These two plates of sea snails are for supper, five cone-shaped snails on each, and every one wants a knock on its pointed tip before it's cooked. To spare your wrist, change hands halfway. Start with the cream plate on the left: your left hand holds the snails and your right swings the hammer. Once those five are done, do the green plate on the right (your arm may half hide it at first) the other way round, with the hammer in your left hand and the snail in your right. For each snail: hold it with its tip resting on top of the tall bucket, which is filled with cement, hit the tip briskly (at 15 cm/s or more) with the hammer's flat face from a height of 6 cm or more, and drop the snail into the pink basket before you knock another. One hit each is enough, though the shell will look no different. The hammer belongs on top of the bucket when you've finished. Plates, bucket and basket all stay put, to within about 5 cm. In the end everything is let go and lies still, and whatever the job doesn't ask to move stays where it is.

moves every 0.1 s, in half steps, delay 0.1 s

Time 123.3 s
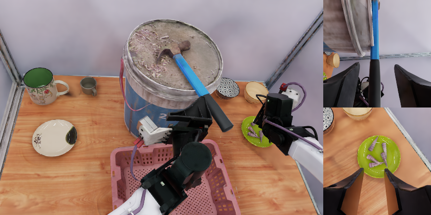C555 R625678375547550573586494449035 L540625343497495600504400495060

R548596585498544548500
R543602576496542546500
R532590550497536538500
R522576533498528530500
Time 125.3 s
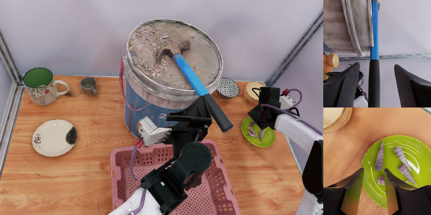C555 R634706392548568556564517425035 L540625343496495600504400495060

hold
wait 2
R504508501496502498500 L503502506
R506518501491502495500 L507502511
R506522503489504495500 L512502516
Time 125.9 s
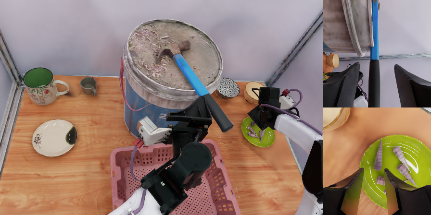C555 R634706392548568555564516425035 L540625344496496600504400496060

R506524501489504495500 L514498518
R504514497493502495500 L514492520
R501504496 L512490518
L512490518
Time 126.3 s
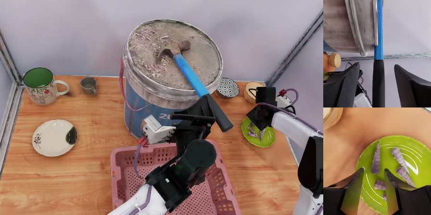C555 R636710392551570551563510423035 L543627346496496600505400497060

R498496500 L514490518
R496496499 L514488518
R496496499 L514488518
R496508499 L512488518
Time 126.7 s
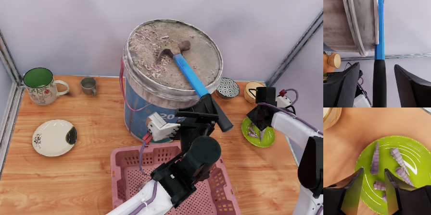C555 R636710392551569550563510423035 L545628348496497600506400497060

R496520499 L510488515501502496500
R498528500 L510488515
R498538500 L508490513
R496540499 L508494513
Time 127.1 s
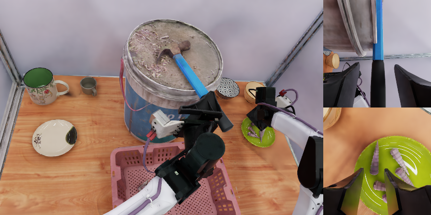C555 R636710392552569550563510423035 L547627350496496600505400496060

R497540496 L508500513
R497532494 L508500513
R497526494 L506498513
R497522494 L505496511
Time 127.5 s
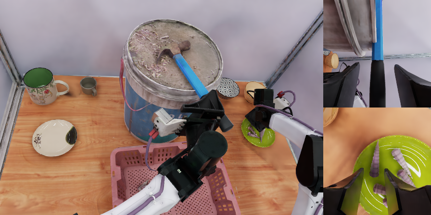C555 R636713392552569551563510423035 L549627351496496600505400496060

R497520494 L505496511
R497522494498500500483 L503496508500502498464
R497522492498498500483 L501496508500502498464
R497520492498500500487 L499498508500502498475
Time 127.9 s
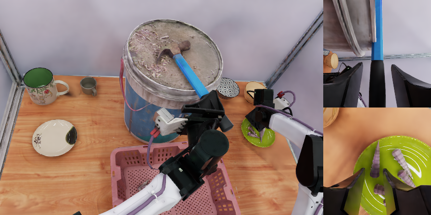C555 R636714393552569551563510423025 L549627351496496600505400496037

R499514494 L499496506
R498504500 L499496506
R500504498 L499496506
R500504498 L499496506
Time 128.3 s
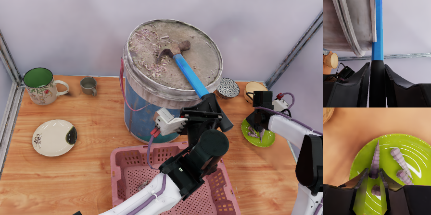C555 R636715392552569551562510422019 L550627352497496600504400496024

R498504498498500502482 L499498504500500500476
R498504498498498502482 L500500502498500500476
R498504498498498502487 L500500500500500500481
R498504498498498502487 L500500500500500500481
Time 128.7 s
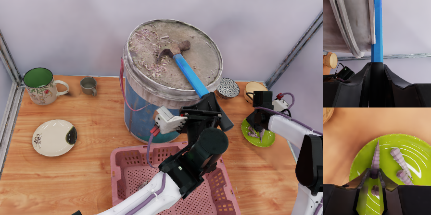C555 R636715392552569551562510422015 L549626352497496600504400496021

R496504498498498502487 L500500500500500500481
R496504499
R496504498
R496504498
R496504498
R496504498
R498504498
R496504498
R496504498
R496504499
R498504498
R498504498
R498504498
hold
R498492500500500500490 L500488500497500506490
R498482502504500501490 L502476500493502509490
R498462502 L502462496492504517490
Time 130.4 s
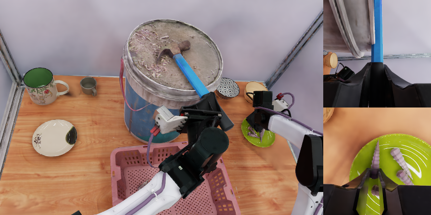C555 R636715392552569551562510422015 L550626352497497600505400497021

R500440502 L501450492496508520490
R497402496506498513490 L496438483497512526490
R491362491511496526490 L491426475500518534490
R475318487522494545490 L483406460501524542490
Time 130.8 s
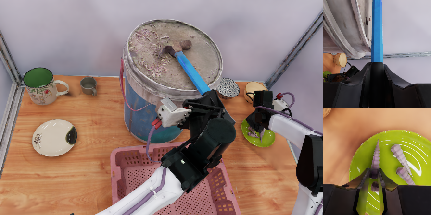C555 R634715390548573549564509424015 L550624353499504600516401504021

R467276492537494561490 L473388446502530549490
R455260490545492572490 L462372435506536551490
R442266483547490576490 L451358427512538552490
R431284475543484576490 L440354430518536549490
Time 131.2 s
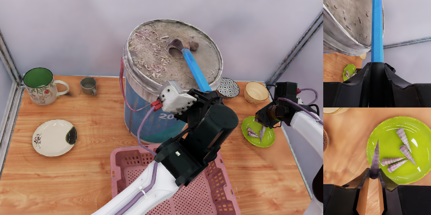C555 R629693386523579557561533428015 L549622350511516598544411509021

R425296468541482576490 L430350435522534545490
R422298466539478573490 L425352440527532544490
R422290462539476573490 L425356442529534542490
R417284457540470570490 L426366444531536542490
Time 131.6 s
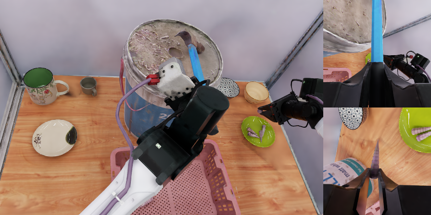C555 R618672380489574566548562438015 L542615344524526594569428502021

R413282455538466567490 L428372445533538540490
R404284449534460565490 L430378449535538541490
R396290444530456562490 L434380451537540539490
R390298442525452558490 L435384457542542538490
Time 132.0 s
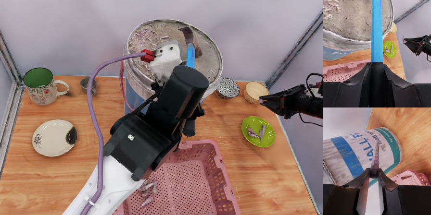C555 R606650374456558568532581452014 L532612339534536587585448489021

R385306437521448555490 L440392466544544538490
R375320440518442551490 L444410479545546540490
R364342442512438546490 L450424484545548540490
R363382452503438539490 L446432497548544536490
